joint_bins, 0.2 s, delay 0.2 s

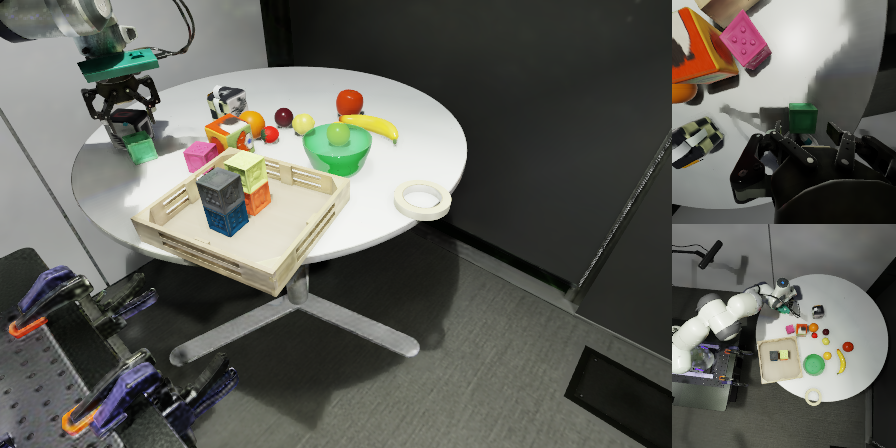R joints 24 43 19 -100 -21 141 -20, 497 447 82, 1 1 -100, -97 23 -1, 82. Camera 190 -440 483, 57 50 -65, 65 -76 -1

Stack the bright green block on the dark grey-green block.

128 128 128 128 128 128 128 239
